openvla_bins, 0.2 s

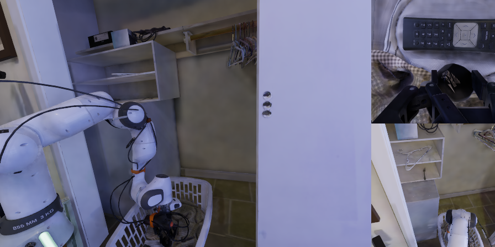R -102 609 760, 4 100 2, -95 4 31, 48. Camera 849, -10 -97 -21

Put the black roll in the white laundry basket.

128 129 128 129 128 128 24
